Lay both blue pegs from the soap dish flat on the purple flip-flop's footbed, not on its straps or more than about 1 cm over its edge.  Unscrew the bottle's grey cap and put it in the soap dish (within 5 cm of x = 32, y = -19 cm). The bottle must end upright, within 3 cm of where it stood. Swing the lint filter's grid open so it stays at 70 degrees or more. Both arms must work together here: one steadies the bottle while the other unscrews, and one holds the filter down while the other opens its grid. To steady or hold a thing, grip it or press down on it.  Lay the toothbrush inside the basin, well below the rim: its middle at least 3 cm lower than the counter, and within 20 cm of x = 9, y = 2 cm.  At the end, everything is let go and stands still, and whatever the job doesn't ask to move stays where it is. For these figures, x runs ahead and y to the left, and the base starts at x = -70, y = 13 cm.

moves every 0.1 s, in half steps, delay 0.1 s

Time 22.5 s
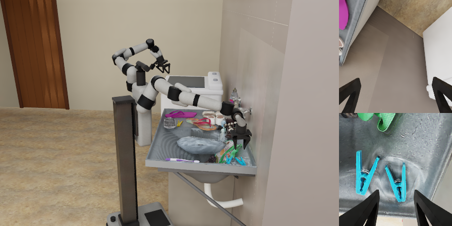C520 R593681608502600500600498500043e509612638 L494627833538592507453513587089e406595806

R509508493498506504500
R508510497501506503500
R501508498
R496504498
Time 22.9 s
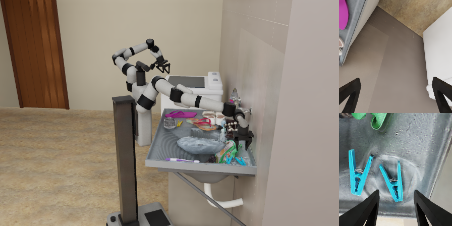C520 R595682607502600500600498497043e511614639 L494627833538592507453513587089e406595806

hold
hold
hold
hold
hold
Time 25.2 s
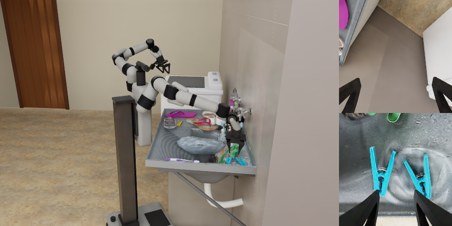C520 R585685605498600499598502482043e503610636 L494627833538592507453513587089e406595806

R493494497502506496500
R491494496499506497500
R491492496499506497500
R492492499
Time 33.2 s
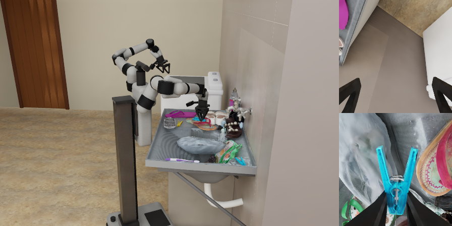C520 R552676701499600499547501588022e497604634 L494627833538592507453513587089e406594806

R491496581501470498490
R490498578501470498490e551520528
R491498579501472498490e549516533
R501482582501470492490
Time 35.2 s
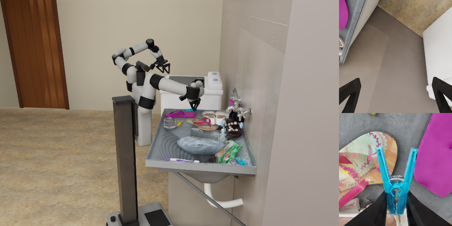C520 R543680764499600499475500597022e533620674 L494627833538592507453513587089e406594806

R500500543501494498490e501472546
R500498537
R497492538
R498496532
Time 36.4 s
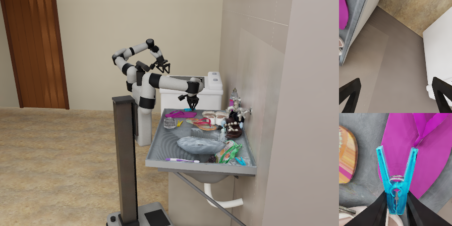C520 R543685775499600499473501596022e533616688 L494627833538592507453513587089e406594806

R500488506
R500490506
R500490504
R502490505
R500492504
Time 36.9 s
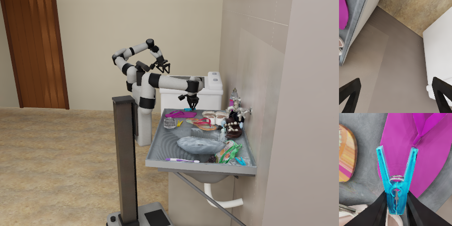C520 R543684776500600499473501596022e533615689 L494627833538592507453513587089e406594806

R499494502
R499496502
hold
hold
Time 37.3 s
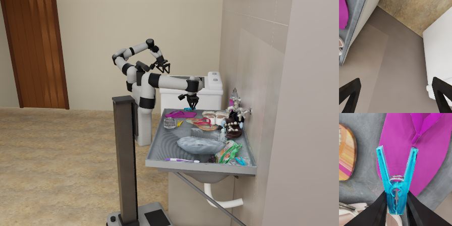C520 R543683776500600500472500596022e533615689 L494627833538592507453513587089e406594806

hold
R499516497
R498530495500498500490
R497536490
R499524493
R500520496
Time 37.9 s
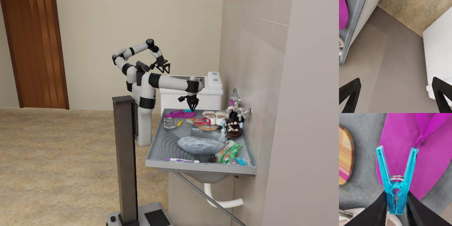C520 R543687776500600500472500596022e533616689 L494627833538592507453513587089e406594806

R501520498
R500524496
R499522497
R501518498
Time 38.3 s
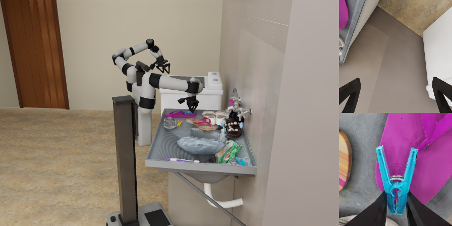C520 R542691775500600500471500596022e533617689 L494627833538592507453513587089e406594806

R501518498
R501518498
R501516498
R501510498
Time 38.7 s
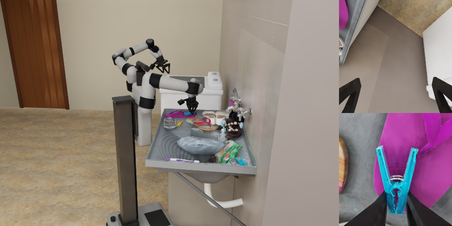C520 R542693776500600500470500596022e534618689 L494627833538592507453513587089e406594806

R503506497
R503506497
R503506497
R503506497
R501504498
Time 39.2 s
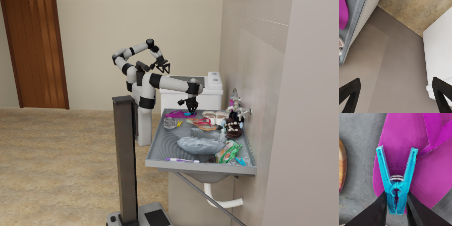C520 R542693775500600500471500596022e534619689 L494627833538592507453513587089e406594806

hold
hold
hold
R500500500500498500522
R501500498500498500522
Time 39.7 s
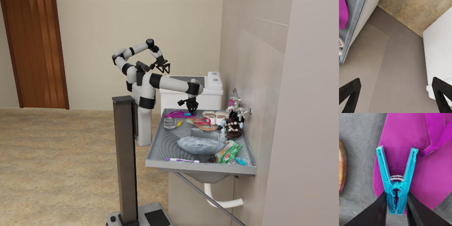C520 R542694775500600500471500596028e534619689 L494627833538592507453513587089e406594806

R500498500500498500515
hold
hold
hold
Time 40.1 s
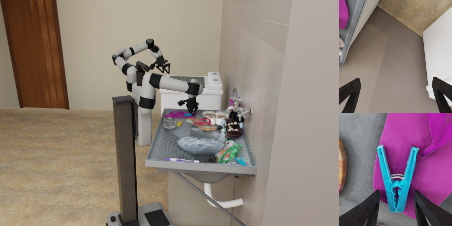C520 R542694775500600500471500596042e534619689 L494627833538592507453513587089e406594806

hold
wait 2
R501474498
R500450496
R501424483500504500500
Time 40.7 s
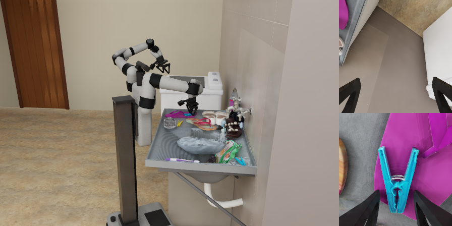C520 R541692775499600499470501595042e533617687 L494627833538592507453513587089e406594806

R506402470502508496500
R511432446502514496500
R516470429501518498500
R518488421500522500500
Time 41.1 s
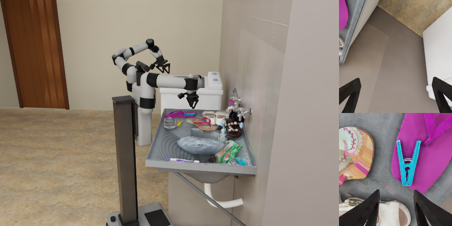C520 R543678767502600501476500597042e530609680 L494627833538592507453513587089e406594806

R511496448499514502500
R511490453502514501500
R506490442503516499500
R514488424503522499500
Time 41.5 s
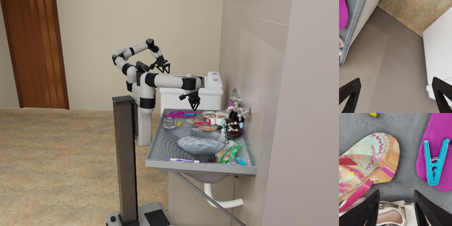C520 R544678755501600501486500599042e526606670 L494627833538592507453513587089e406594806

R513494447500516500500
R510492450501514498500
R505492440503516499500
R512492423503522499500
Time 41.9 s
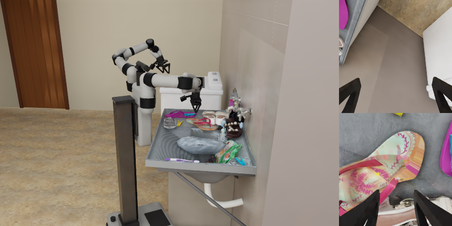C520 R545678743501600501495499600042e520603660 L494627833538592507453513587089e406594806

R515492448501516498500e473500456
R512492451502516501500e474502459
R505496440502516501500
R512498418500522500500
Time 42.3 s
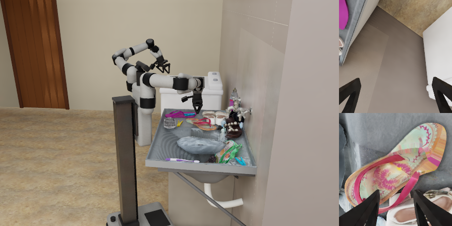C520 R548676732502600502506498600042e513602652 L494627833538592507453513587089e406594806

R510496446500514500500
R506492453503512499500
R507492442503514499500
R510492422501520498500
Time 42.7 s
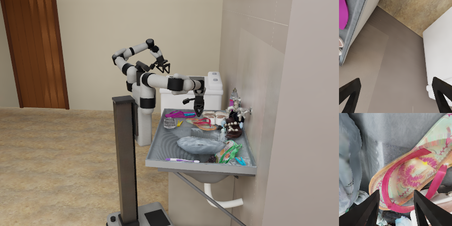C520 R550677720502600502516498599042e506601645 L494627833538592507453513587089e406594806

R508492449501514498500
R510492450503514499500e466502473
R509494441503514499500e460502471
R512498418500520500500
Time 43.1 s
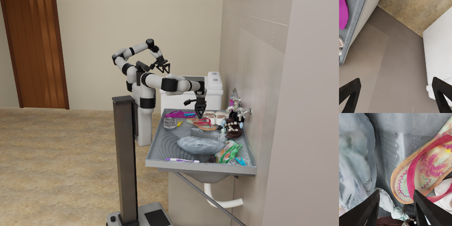C520 R552674709504600503526496597042e498600639 L494627833538592507453513587089e406594806

R506500444500516500500
R506498448502514501500
R508496438503516499500
R513496421501522498500
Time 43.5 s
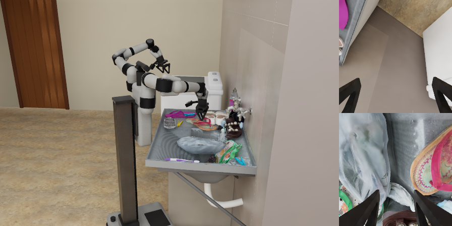C520 R553675698504600503535496593042e491600636 L494627833538592507453513587089e406594806

R507496447501514498500
R507496451503512499500
R508496438502516501500
R511494420500522500500
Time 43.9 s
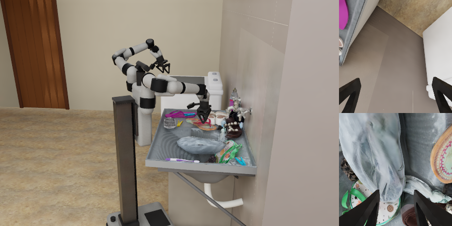C520 R556674686505600503545495589042e484599634 L494627833538592507453513587089e406594806

R507496447500514500500
R503496451502514501500
R505496441503516499500
R508496423503520499500
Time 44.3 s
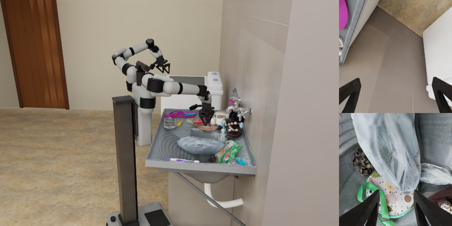C520 R558673674506600502554495584042e480599633 L494627833538592507452513587089e406594806

R504500448502514501500
R506500453502514501500
R508498443504516500500
R512498429504520500500
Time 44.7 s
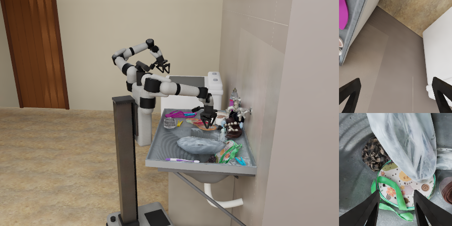C520 R559674664506600502560494579042e477599632 L494627833538592507452513587089e406594806

R506498448502516501500
R509500456502514501500
R520500447503516499500
R525502430503522499500e514488504
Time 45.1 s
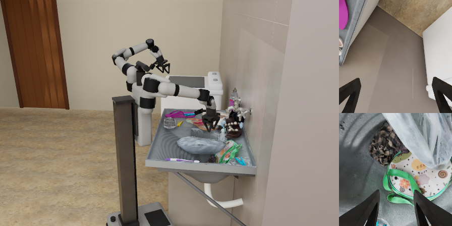C520 R562674650507600502571494571042e477598632 L494627833538592507452513587089e406594806

R513500458503514499500e512488503
R507514457503514503500
R515518448503516503500
R530510432502522501500
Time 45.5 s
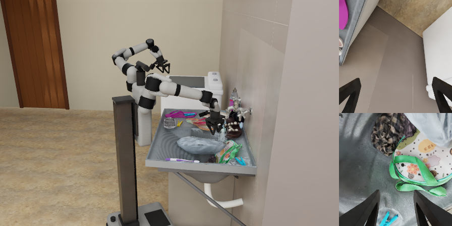C520 R567675638507600502578493562042e480598633 L494627833538592507452513587089e406594806

R523502464503512499500
R527508472504512500500
R536512461504516500500
R544514447503520499500
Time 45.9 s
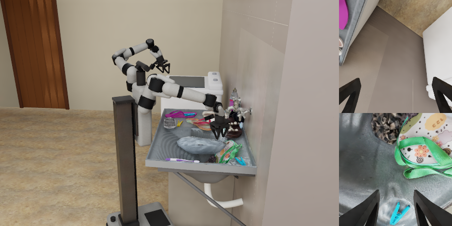C520 R572676630508600502584492554042e485599633 L494627833538592507453513587089e406594806

R526510468503512499500
R529512473504512500500
R539512462504516500500
R545516449503520499500
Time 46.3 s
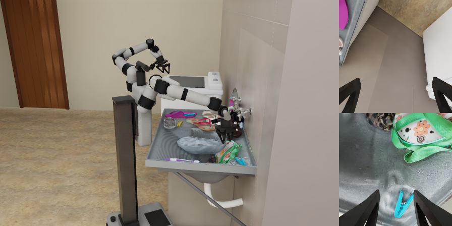C520 R580678619510599502590490542042e493603634 L494627833538592507453513587089e406594806

R525514471502512501500
R527516472502510501500
R538512461502514501500
R538516455504518502500
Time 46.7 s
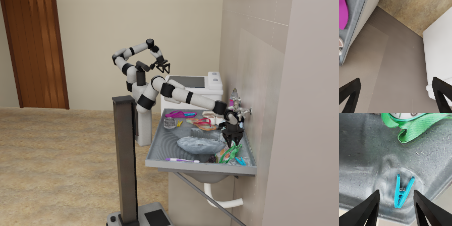C520 R588680610511599501594489533042e501608635 L494627833538592507453513587089e406594806

R525520471503512503500
R521518481504510502500
R518512482502508501500e524530499
R517510481499506502500e520528499
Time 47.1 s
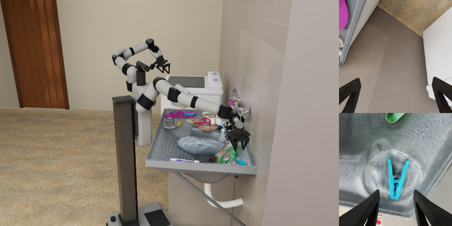C520 R594682605512599503596487525042e509615637 L494627833538592507453513587089e406594806

R505514478498506504500
R501512481501508503500
R504510491
R509504493500502500500
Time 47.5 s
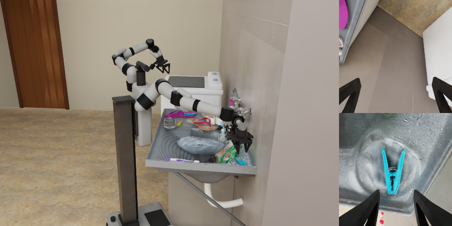C520 R595683601512599502597488521042e513619637 L494627833538592507453513587089e406594806

R506504492
R506506492501504503500
R505506493
R501508498
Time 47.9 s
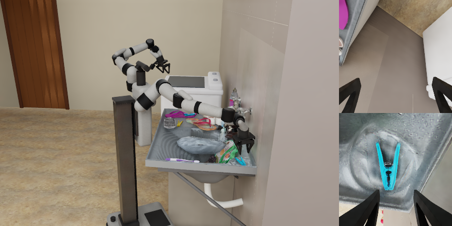C520 R598683599513599502597487519042e515622638 L494627833538592507453513587089e406594806

R497506501
hold
hold
hold
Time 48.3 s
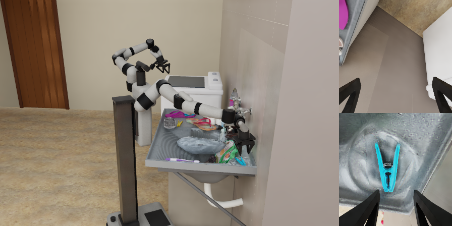C520 R597684599511599502598489519042e516623638 L494627833538592507453513587089e406594806

R499502497
R497508497
R494512498
R494514498497502501500
R497512497
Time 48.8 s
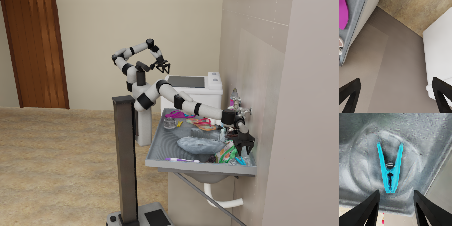C520 R595688598509600501598491519042e516623638 L494627833538592507453513587089e406594806

R502502496
R503498499
R503500499
R503504499
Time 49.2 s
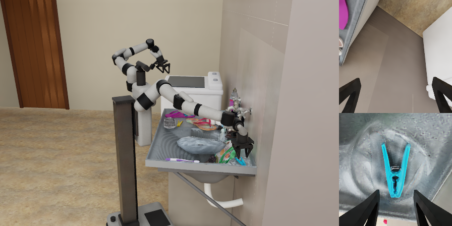C520 R595689598509600501598491518042e516624638 L494627833538592507453513587089e406594806

R503508499
R500512500
R500514500
R501508498
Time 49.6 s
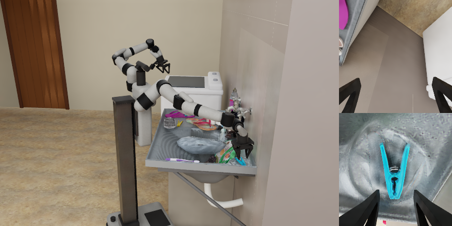C520 R595690598510599501598490518042e516624638 L494627833538592507453513587089e406594806

R502508501
R502512501
R502514501
R500518500
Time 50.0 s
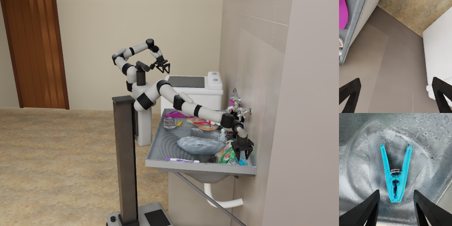C520 R595692598510599501598490518042e516625638 L494627833538592507453513587089e406594806

R504510502
R504508502
R502510501
R500514500
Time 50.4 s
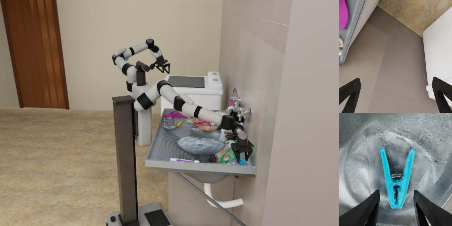C520 R595694598510599501598490518042e516626638 L494627833538592507453513587089e406594806

R500512500
R502512501
R503514499
R502516501
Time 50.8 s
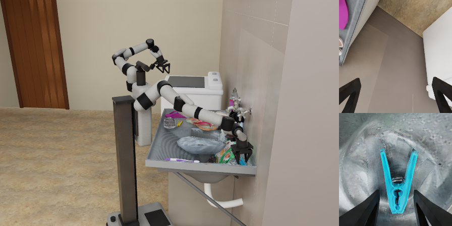C520 R595696598510599501598490518042e517627638 L494627833538592507453513587089e406594806

R500500500
R500500500
hold
R498504499
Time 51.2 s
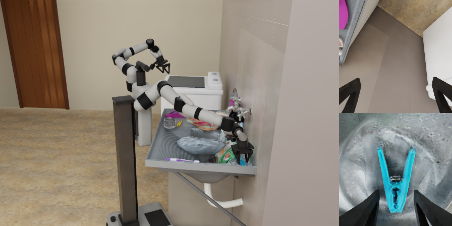C520 R596696598511599501598489518043e517627638 L494627833538592507453513587089e406594806

R498504499
R500504500500500500471
R498504499499500502471
R499504502500500500484
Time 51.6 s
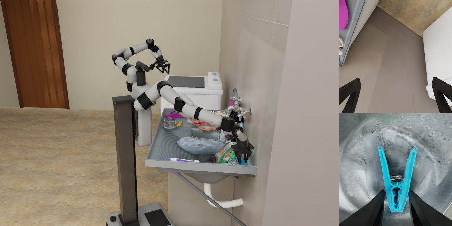C520 R595696597511599501598489518023e517627638 L494627833538592507453513587089e406594806

R499502502500500500492
R500500500500500500492
R500500500500500500492
hold
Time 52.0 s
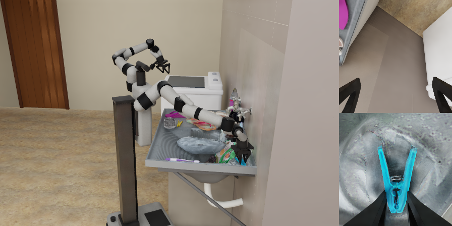C520 R595696597511599501598489518023e516626638 L494627833538592507453513587089e406594806

hold
R497474501
R495450502
R481426520500494500490
R474404537500490496490
R474414543499488491490
